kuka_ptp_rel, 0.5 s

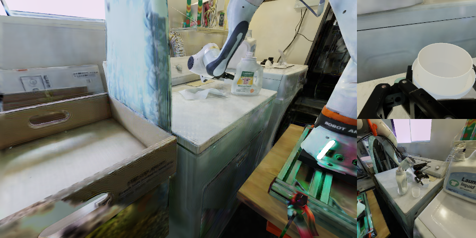R joints -3 34 -2 -107 -71 101 -39, 552 -276 44, -21 -92 -33, -98 21 1, 73. Camera 49 639 247, 66 -59 -46, -67 -74 -1

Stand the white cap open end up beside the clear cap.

PTP_REL {A1 0.20, A2 0.00, A3 -0.26, A4 -0.08, A5 -0.07, A6 0.19, A7 -0.43}
GRIP(32.3)
